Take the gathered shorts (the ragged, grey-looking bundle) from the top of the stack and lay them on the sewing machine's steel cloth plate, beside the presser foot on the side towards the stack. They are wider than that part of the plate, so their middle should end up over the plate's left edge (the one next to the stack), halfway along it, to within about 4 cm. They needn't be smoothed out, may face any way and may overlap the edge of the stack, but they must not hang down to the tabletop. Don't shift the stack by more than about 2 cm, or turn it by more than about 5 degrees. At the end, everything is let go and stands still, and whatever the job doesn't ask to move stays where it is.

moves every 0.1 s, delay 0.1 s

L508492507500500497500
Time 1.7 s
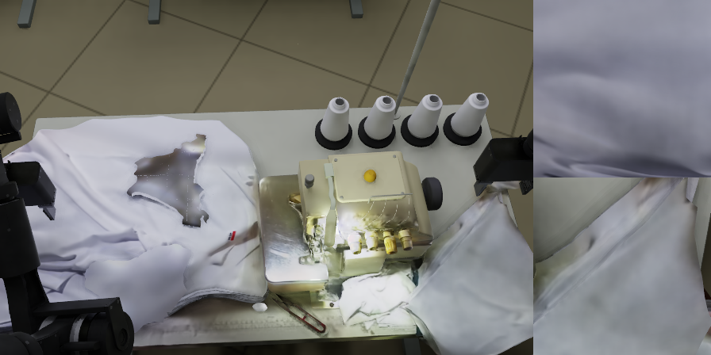C561 R610718364500600502600500505081e621700297 L391722350500600497600500508080e422698290

R498499501 L516485513500500494500
R497499501 L529473527501500491500
R498500501 L539466537501499489500e503472532
L546465544502500487500e502469533
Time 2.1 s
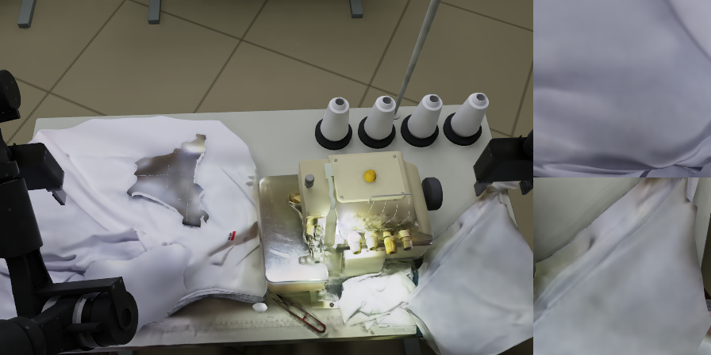C561 R610718364500600502600500505081e621700297 L400716358510599497599490509080e425692297

L546468545502501488500
L550473546501500487500
L553477548501500486500e504468525
L547483542501500487500e495476520
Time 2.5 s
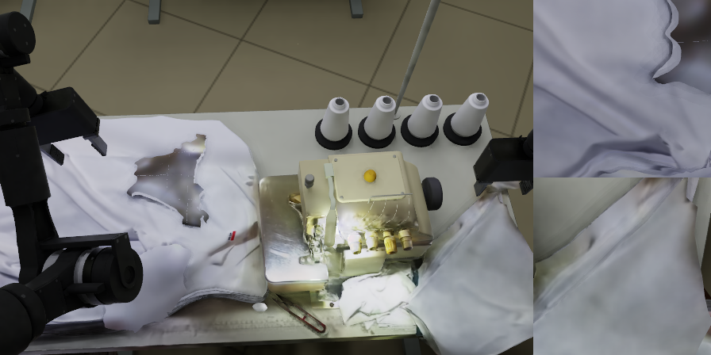C561 R610718364500600502600500505081e621700297 L421705376529596498595471509080e428679309

L537489536501501489500
L525493526501500491500
L518494517501500493500
L509497508500500496500e490500503
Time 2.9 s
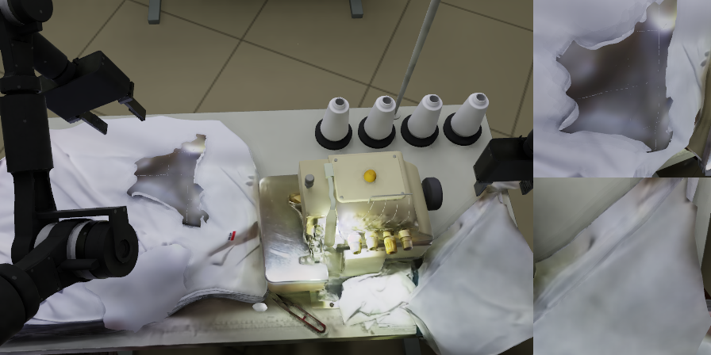C561 R610718364500600502600500505081e621700297 L436701389543590499590457508080e427671315

L502498502e489504501
L496501500
hold
hold
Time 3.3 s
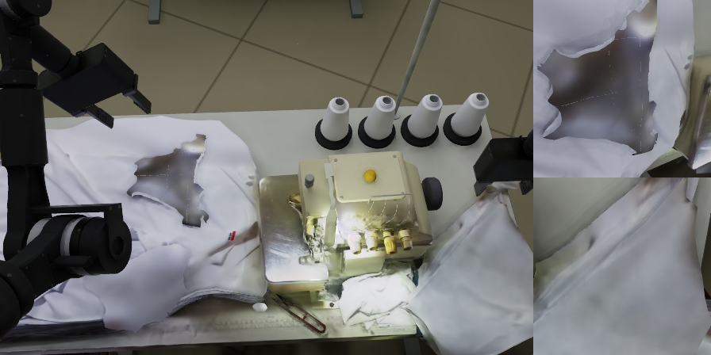C561 R610718364500600502600500505081e621700297 L438699391546589499589454507080e425671316

hold
L506504493500500505494
L513509486500500511494
L524521476500501515488
L530530470500502518490e510535473
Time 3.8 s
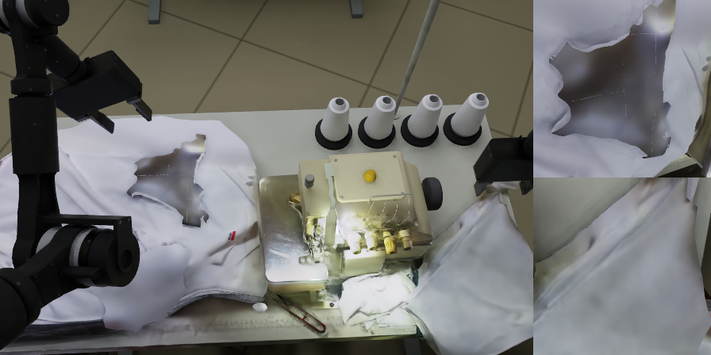C561 R610718364500600502600500505081e621700297 L440703386532595501594468508069e428676312

L529535472500502519486e500533475
L521536477500503519489
L511527485499502516490
L508518491499501513493e491507498
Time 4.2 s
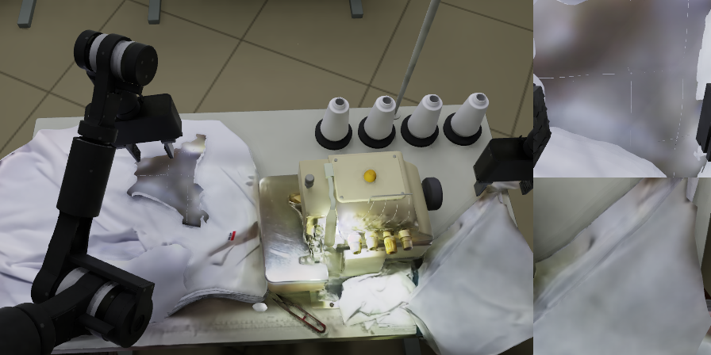C561 R610718364500600502600500505081e621700297 L449716377506600500600494506054e431685304

L504509496500501507500e488504502
L497503499500501503500
L498501500
hold
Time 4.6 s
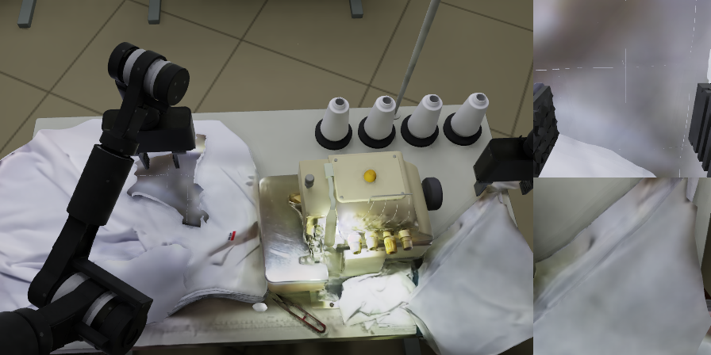C561 R610718364500600502600500505081e621700297 L451718376501600500600499505051e430686304

hold
hold
L500510500
L499521500
L499525499500499500500e481509497
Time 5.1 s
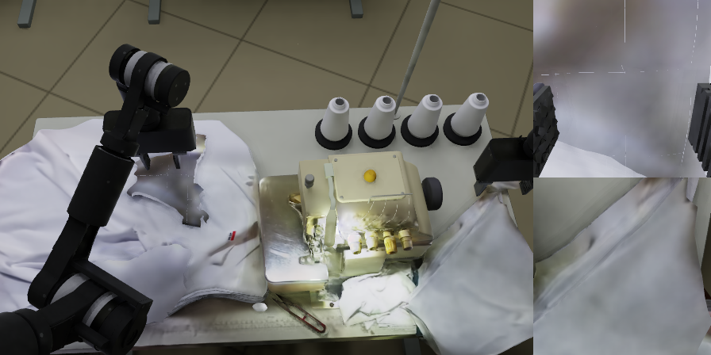C561 R610718364500600502600500505081e621700297 L451721376501600501600499506051e428687303

L499525499e476508499
L495520500
L496514500
L499507499499499500460e489500502
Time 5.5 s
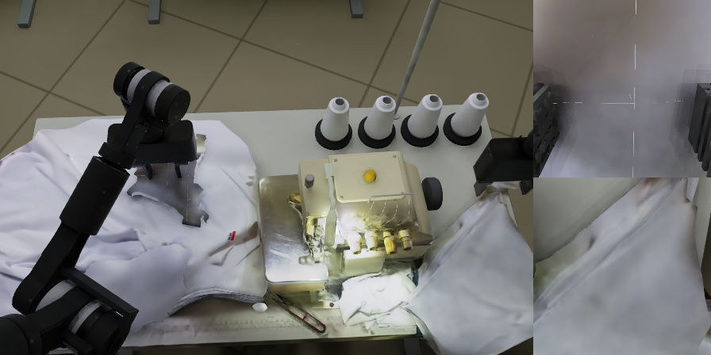C561 R610718364500600502600500505081e621700297 L451729377501600501600499507051e423690302

L500502499499499500460e490499503
L497500501500500501464
L499500500500500500481
L499501500500500500489
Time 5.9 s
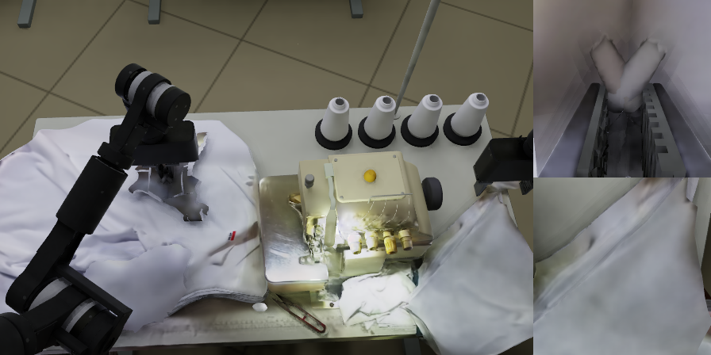C561 R610718364500600502600500505081e621700297 L451729377501600501600499507012e420690303

L499501500500500500489
L499501499500500500489
hold
hold
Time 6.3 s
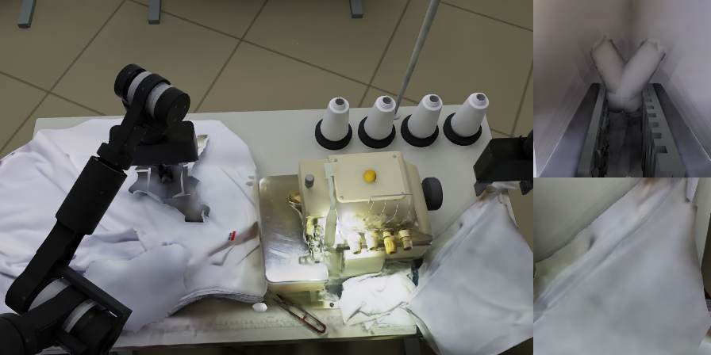C561 R610718364500600502600500505081e621700297 L451729377501600501600499507011e420690303

hold
L500501500
L500495500
L500488500
L500482500
L500478500e486490512
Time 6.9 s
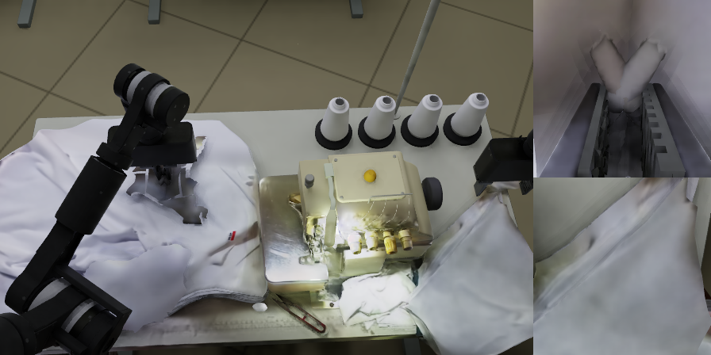C561 R610718364500600502600500505081e621700297 L450728375500600499600500507011e419689304

L500482501e482490513
L495487503
L498493502
L500497501
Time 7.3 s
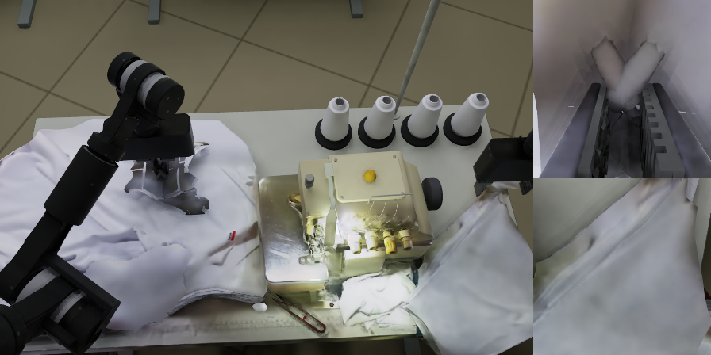C561 R610718364500600502600500505081e621700297 L450722375501600499600500507011e416687306

hold
hold
L501492500
L502484499
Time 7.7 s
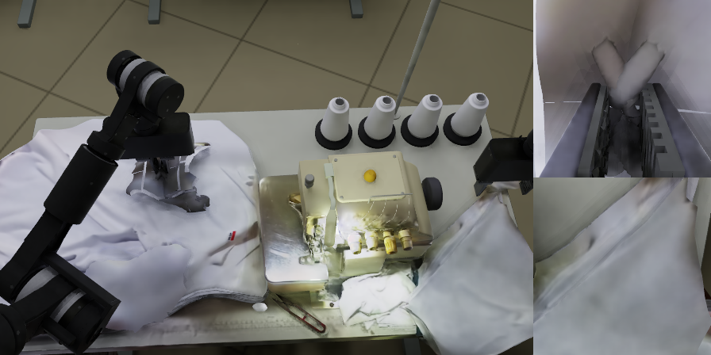C561 R610718364500600502600500505081e621700297 L450721375500600499600500507011e416686307

L504471499
L505463499e495482516
L515456496e500478518
L519454493
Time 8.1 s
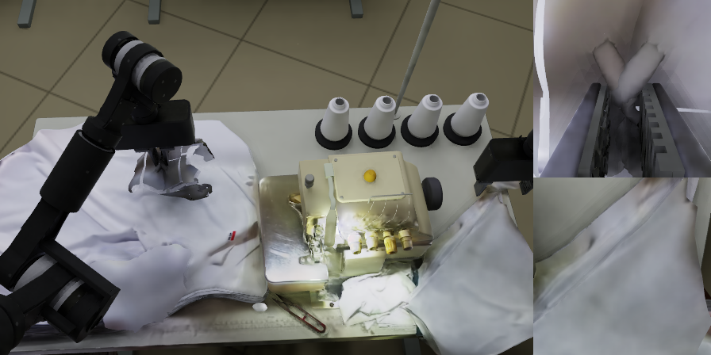C561 R610718364500600502600500505081e621700297 L452709374500600499600500508011e418682311

L534466485501501500490
L546479479
L551491476e521495500
L551499475500502500490e517496500
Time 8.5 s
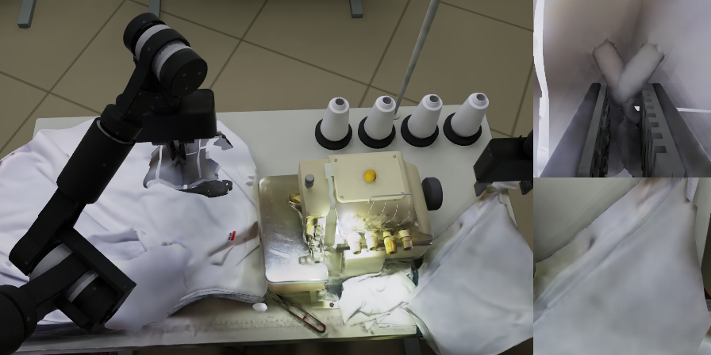C561 R610718364500600502600500505081e621700297 L466697367500600500600500508011e426677313

L546501476
L548500475
L544503476
L539505479e511495501
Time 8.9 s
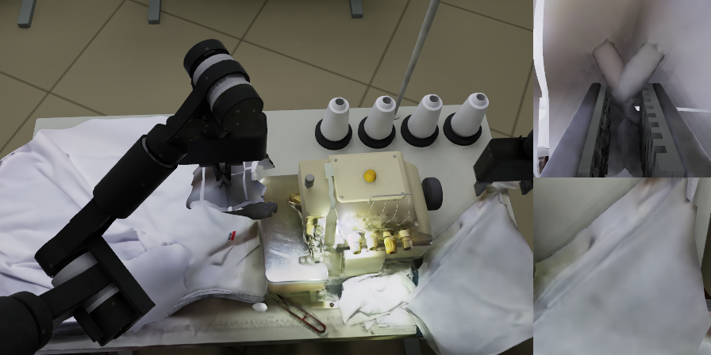C561 R610718364500600502600500505081e621700297 L485697357499600500600501507011e434676312

L526517485e494499503
L510529490
L500537492
L496541491
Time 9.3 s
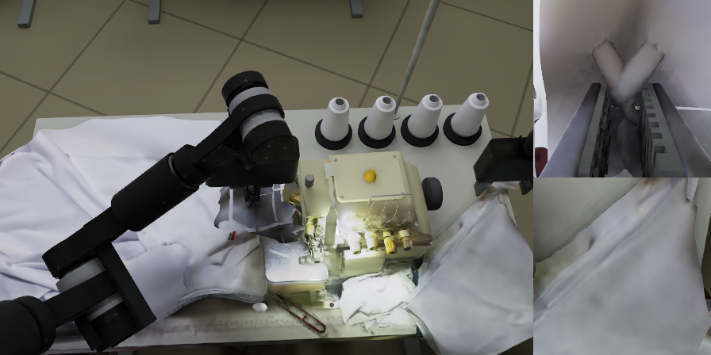C561 R610718364500600502600500505081e621700297 L495704351500600501600500506011e435677310

L492537491e478516494
L491533491e478514495
L490527494
L492523493
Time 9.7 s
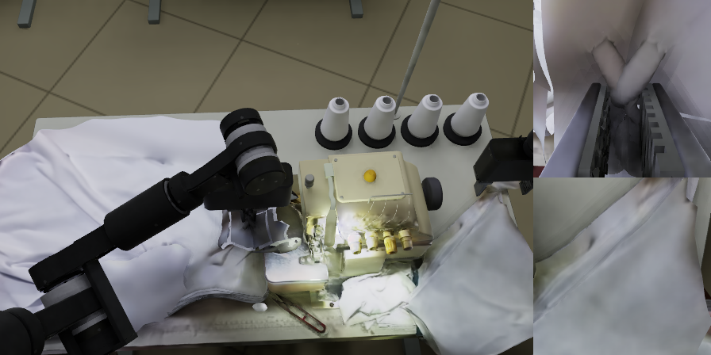C561 R610718364500600502600500505081e621700297 L493718348500600500600500507011e429684307

L495516494
L496512496
L498506498
L499502499
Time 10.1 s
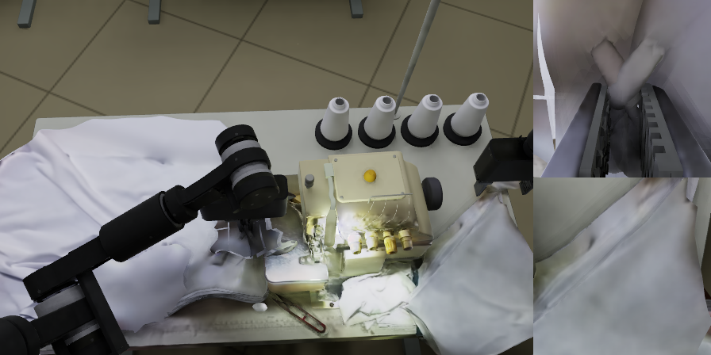C561 R610718364500600502600500505081e621700297 L491724347501600500600499506011e426688305

hold
hold
hold
L500500500499501500540
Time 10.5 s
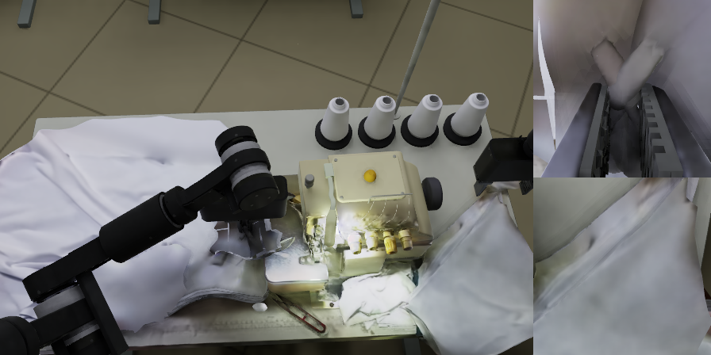C561 R610718364500600502600500505081e621700297 L491724346501600500600499506011e426688305

L500500500499501500540
L500498500500500500528
L500496500500500500507
L500488501
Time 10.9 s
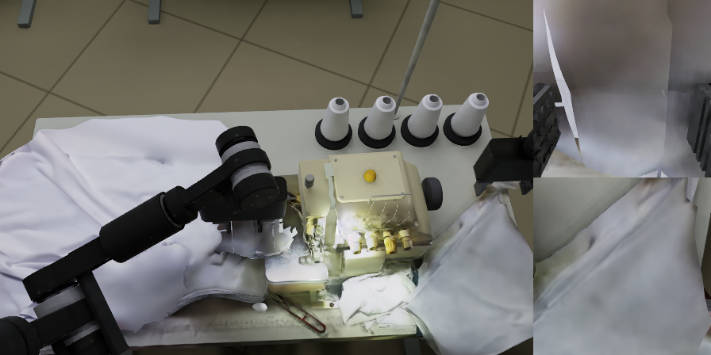C561 R610718364500600502600500505081e621700297 L491725346500600499600500506050e426688305

L500480501
L500466506
L501455511
L501449521501500499510
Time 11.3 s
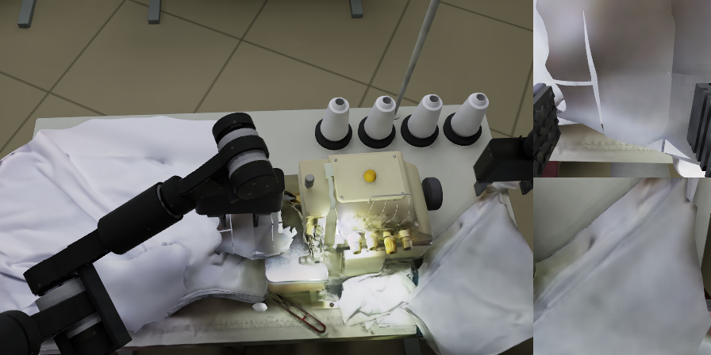C561 R610718364500600502600500505081e621700297 L489716347498600498600502506050e427684308

L499448528501500499511
L498456529500500500516e499459529
L499464528500500500512e494459528
L496474523501500500511
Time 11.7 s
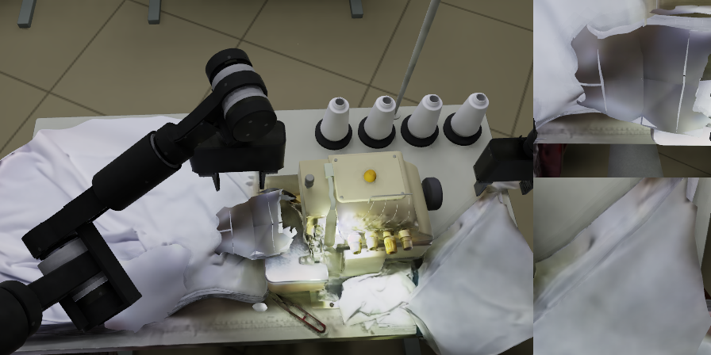C561 R610718364500600502600500505081e621700297 L490695358500600498600501506072e430670318

L497482516501500500507
L499491508
L500498502e495492505
Le494495504
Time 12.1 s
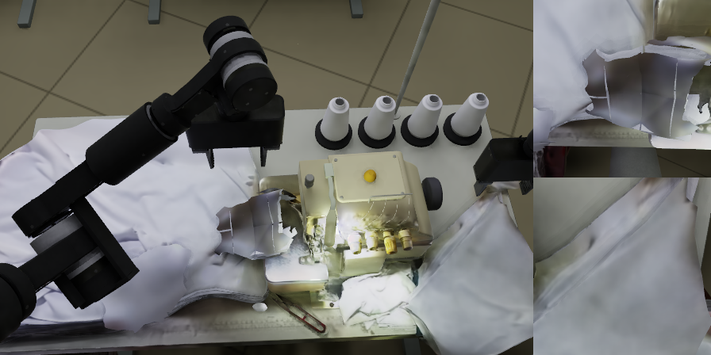C561 R610718364500600502600500505081e621700297 L489691362500600499600500506079e429663322

L498499501
hold
hold
hold
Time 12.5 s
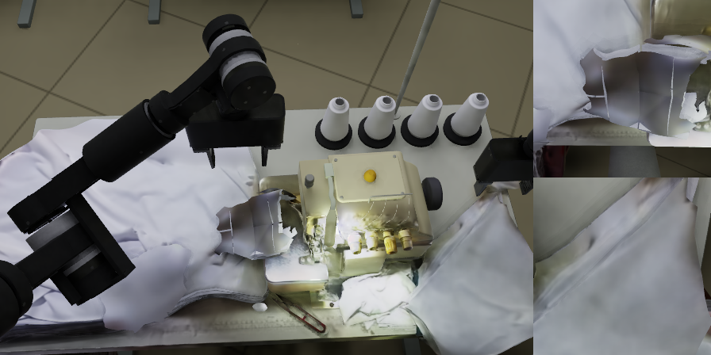C561 R610718364500600502600500505081e621700297 L489691362500600499600500506079e428662322

hold
hold
hold
hold
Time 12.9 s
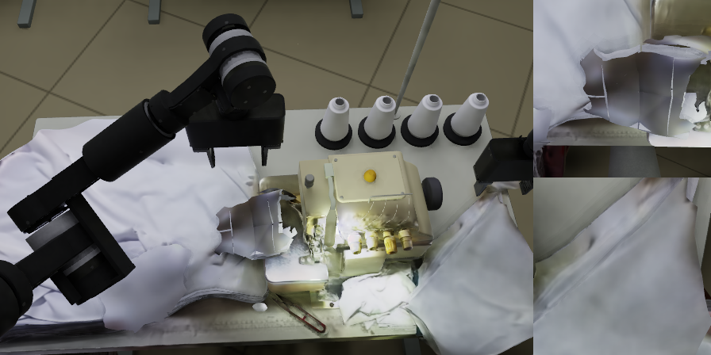C561 R610718364500600502600500505081e621700297 L489690362500600499600500506079e428662322

hold
hold
hold
hold
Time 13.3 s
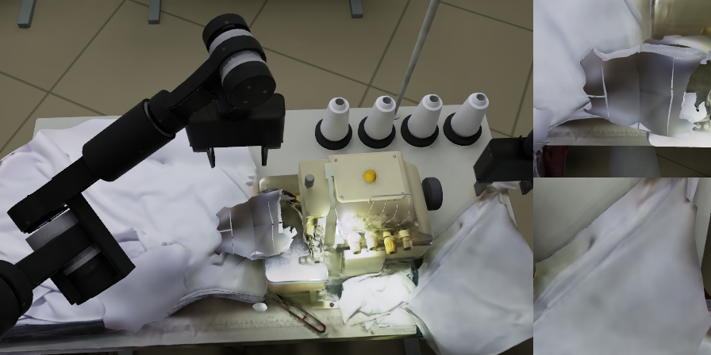C561 R610718364500600502600500505081e621700297 L489690362500600499600500506079e428662322

hold
hold
hold
hold
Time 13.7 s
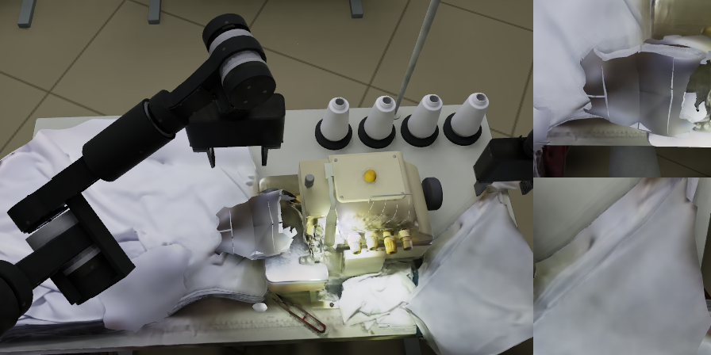C561 R610718364500600502600500505081e621700297 L489690362500600499600500506079e428662322

done
